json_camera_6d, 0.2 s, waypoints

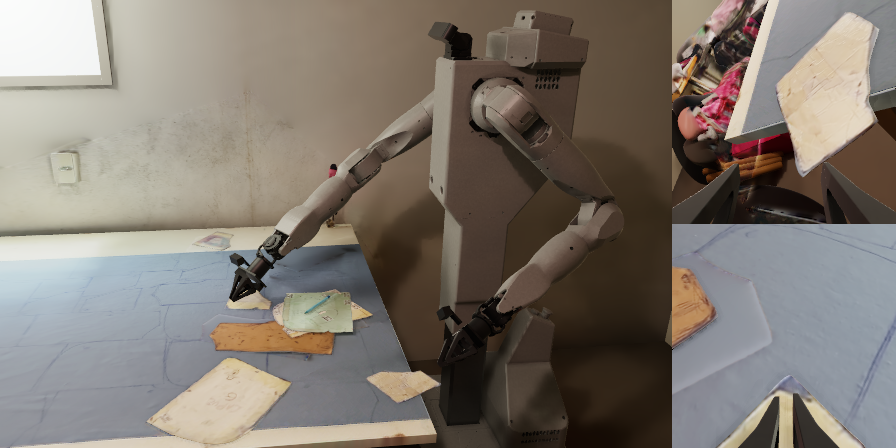R -320 230 1855, -61 73 -31, -66 -25 70, 8. L 276 343 1487, -74 52 -43, -20 43 88, 50. Base. Head 0 60. Camera 884, 0 -94 -34
{"right": {"position": [-0.320, 0.230, 1.855], "rotation": [-0.438, -0.632, -0.639, -0.663, -0.252, 0.705], "gripper": 0.008}, "left": {"position": [0.276, 0.343, 1.487], "rotation": [-0.644, -0.734, 0.217, -0.200, 0.435, 0.878], "gripper": 0.050}, "base": [0.000, 0.000, 0.000], "head": [-0.001, 1.048]}

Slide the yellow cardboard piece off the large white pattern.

{"right": {"position": [-0.321, 0.230, 1.855], "rotation": [-0.436, -0.633, -0.640, -0.664, -0.254, 0.704], "gripper": 0.008}, "left": {"position": [0.276, 0.343, 1.487], "rotation": [-0.645, -0.733, 0.216, -0.199, 0.434, 0.879], "gripper": 0.050}, "base": [0.000, 0.000, 0.000], "head": [0.000, 1.048]}
